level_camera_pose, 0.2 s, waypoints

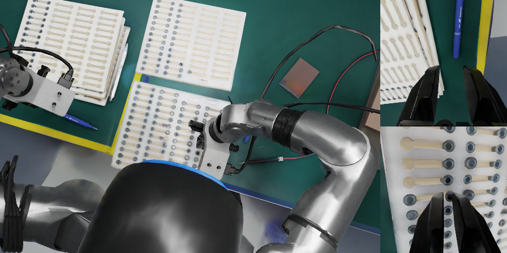R 26 673 65, -33 92 -19, -93 -29 22, 8. L -301 580 156, -9 100 3, -39 -1 -92, 24. Camera 688, 0 99 16, 100 0 0
R506668266467592481407471522008 L425645289491600503461499408024

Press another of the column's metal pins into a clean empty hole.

R507669266468593480406473522000
